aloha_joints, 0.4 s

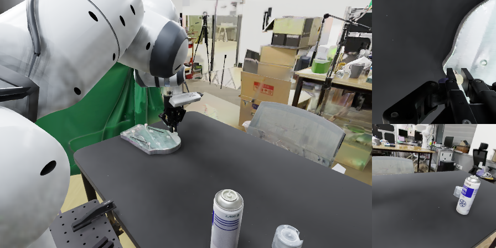R joints 28 65 22 -64 -24 123 -39, 561 505 42, -1 -2 -100, -100 0 1, 15. Camera 79 -248 506, 53 72 -44, 81 -59 0
[0.489, 1.129, 0.390, -1.125, -0.412, 2.151, -0.681, 0.17]

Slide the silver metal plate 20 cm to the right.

[0.485, 1.126, 0.391, -1.140, -0.410, 2.181, -0.672, 0.00]
